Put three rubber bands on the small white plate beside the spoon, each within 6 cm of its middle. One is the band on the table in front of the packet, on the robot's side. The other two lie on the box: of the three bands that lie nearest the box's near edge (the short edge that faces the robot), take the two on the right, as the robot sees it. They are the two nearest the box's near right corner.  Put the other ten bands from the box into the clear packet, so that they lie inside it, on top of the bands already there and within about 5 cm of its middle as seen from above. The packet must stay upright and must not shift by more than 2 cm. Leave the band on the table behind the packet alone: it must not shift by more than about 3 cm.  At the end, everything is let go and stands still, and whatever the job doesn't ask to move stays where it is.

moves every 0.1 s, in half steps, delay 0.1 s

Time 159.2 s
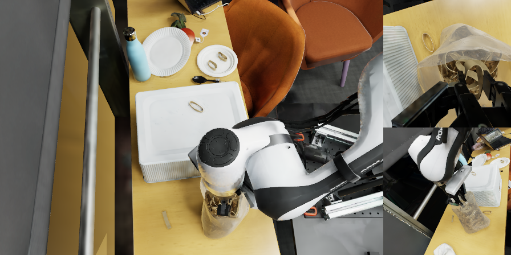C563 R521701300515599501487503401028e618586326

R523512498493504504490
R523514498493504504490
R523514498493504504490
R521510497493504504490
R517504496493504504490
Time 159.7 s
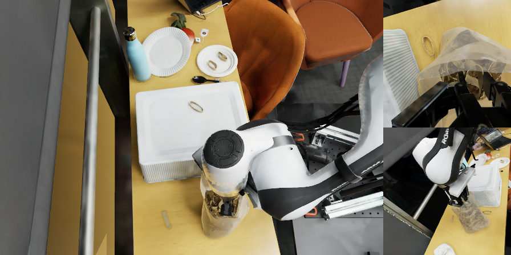C563 R523704300515599501486503401028e619586327

R513500497493504504490
R511496497493504504490
R509496496493504504490
R509496496495502505490
R509498498
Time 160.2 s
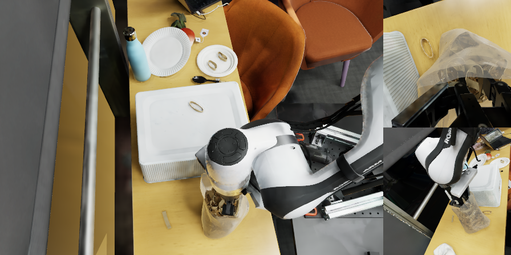C563 R524704300514599499485501401028e620585327

R506498500
hold
hold
R496502499
R496502499
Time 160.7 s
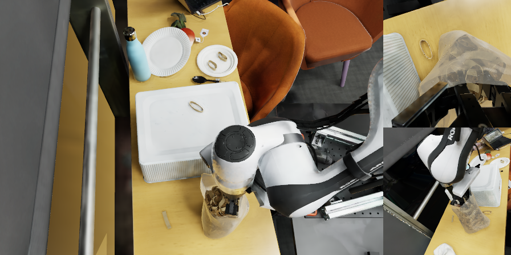C563 R526704300512599498484500401028e622583327

R496502499
R496502499
R496502499
R496502499
R496502499
R496502499500500498514
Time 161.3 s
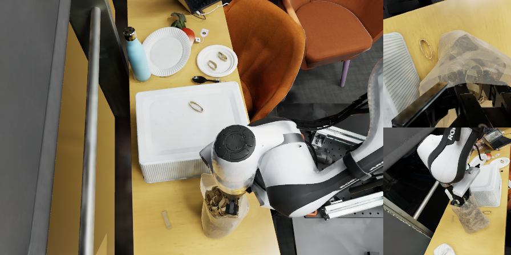C563 R526704300512599498485499401028e622583327

R496502499500500498508
R483482496500500498508
R467462492
R450436485
R440416483
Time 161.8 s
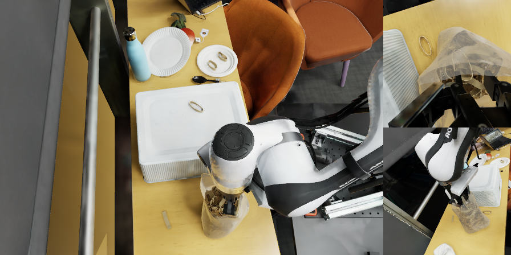C563 R523701299511599497485499401035e621584327

R440418491
R442426500501502496500
R453450531503508497500
R462470560503512497500
R472490584503516497500
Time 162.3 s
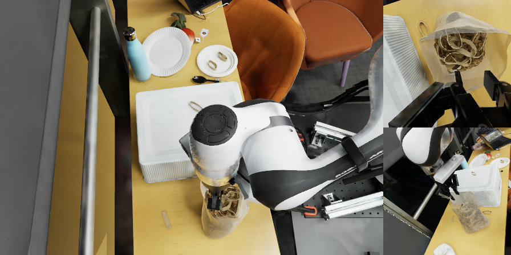C563 R513687300510599497483498401035e619585327

R480502596504518499500
R486506594502518499500
R487512590502516499500
R488516586502516500500
R487520583501516502500
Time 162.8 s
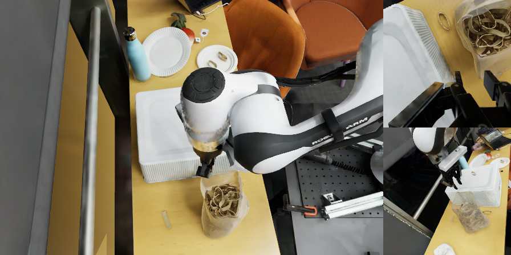C563 R509686319510600497472500404035e618586331

R485524583501516502500
R487528585501516504500
R487530583501516504500
R489530584501516504500
R491530584501516502500
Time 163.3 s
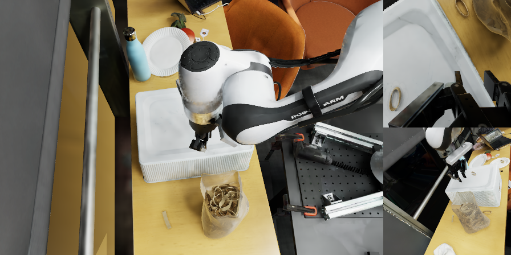C563 R506690336507600497462500407035e617587335

R489530582503514503500
R489530584503514505500
R485530585503516505500
R485530583501516504500
R485530585501516504500
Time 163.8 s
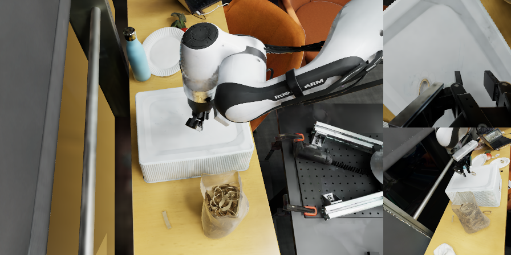C563 R505695353505600498453501412035e614589339

R483528584501516504500
R480524578501514504500
R479524567501512502500
R478522554501510502500
R479522542501510502500
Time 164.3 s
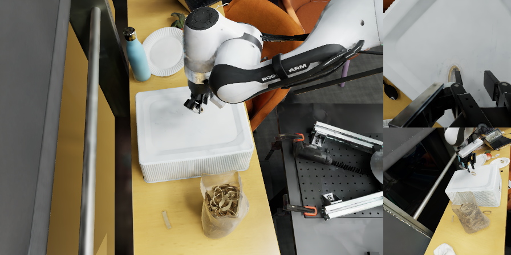C563 R504700369503600499444500417035e612591344

R481520534501508502500
R484514521
R486516513
R486516507500506502500
R486520505
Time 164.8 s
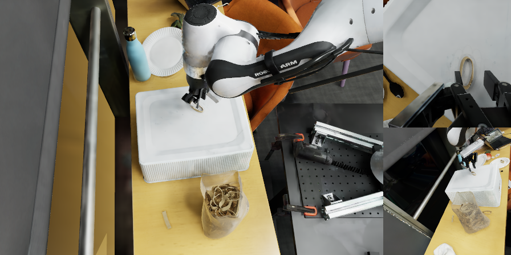C563 R503702375502600499442500419035e610593346

R488522507501506502500
R490522508502506500500
R490522508502508500500
R490518506502508500500
R491512504502506500500
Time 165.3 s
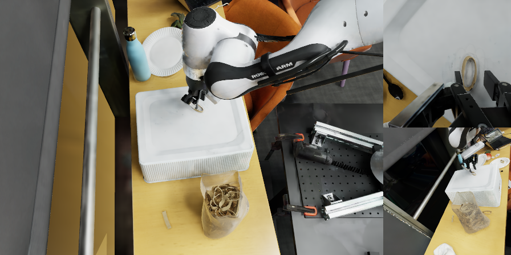C563 R502706376501600499441500420035e609594346

R492506500502506500500
R492504500501506502500
R492502500501506502500
R492502498500506500500
R496504499
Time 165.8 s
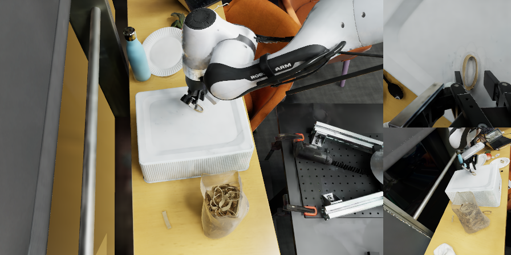C563 R502706377501600499440500420035e608595346

R496504499
R496502499
hold
hold
hold
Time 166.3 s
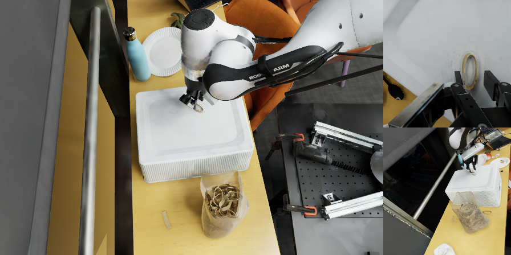C563 R501707377500600499438500421035e608596346

R503498497
R503498497
R503498497
R505498497
R505500497
R504500499
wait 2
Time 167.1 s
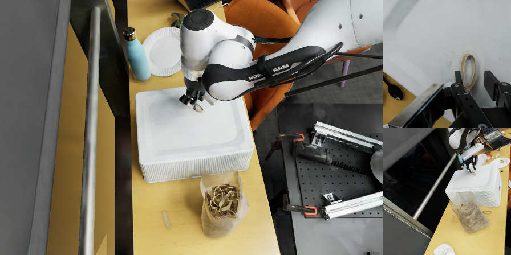C563 R501707376501600499438500421035e608596346

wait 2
R500510500
R500518500
R500526500
R500528500
R498528501
R496526501
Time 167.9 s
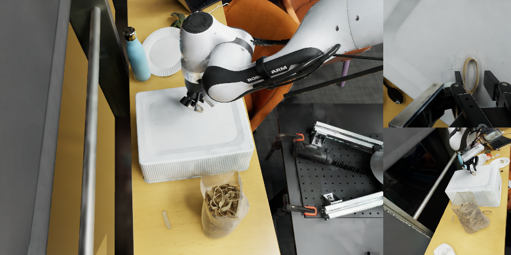C563 R502710376502600499438500421035e607597346

R493526502
R491524502
R491520504502500507500
R491514504502500507500
R491510502502500507500
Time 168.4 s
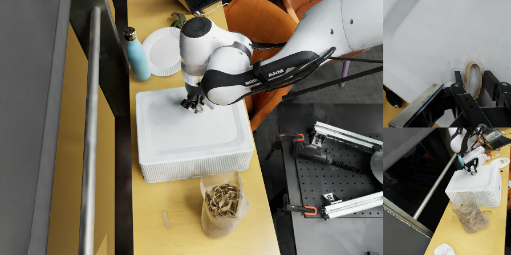C563 R502713376503600498438501421035e606598347

R493506502
R493506502
R496506501
R498508500
R502506500
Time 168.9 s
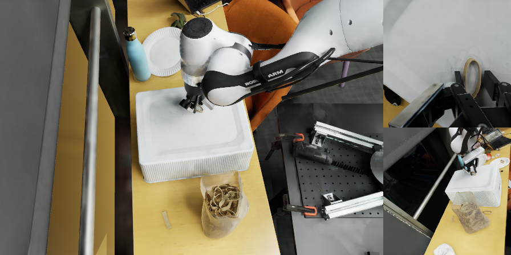C563 R501713377501600499438500421035e606598347

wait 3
R502496500
R502496500
R502496500
R502496500
R502496500
R502496500
R502496500
hold
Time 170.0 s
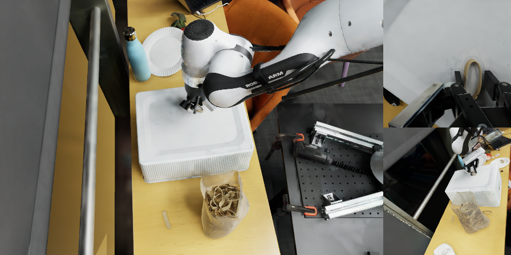C563 R501714377500600499438500421035e606598347

hold
hold
hold
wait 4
R502500500500500498465
R502500500500500498465
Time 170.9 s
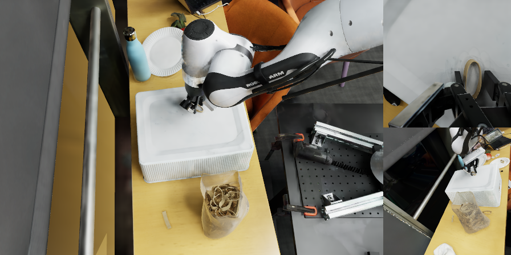C563 R501714376500600499438500421034e606598347

R502500500500500498467
R502498500500500498477
R500476498500500498479
R500454498500500498479
R504434484498498500479
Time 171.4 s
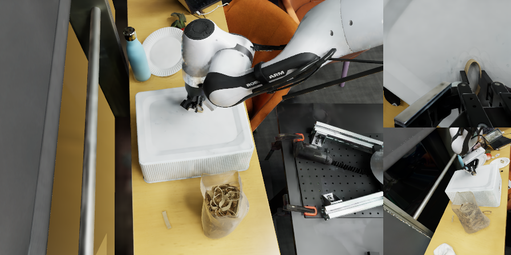C563 R501713376500600499438500421022e606597346

R505424470498496500490
R509434447497492497490
R513448425497488497490
R513470431497488497490
R517478426495488497490
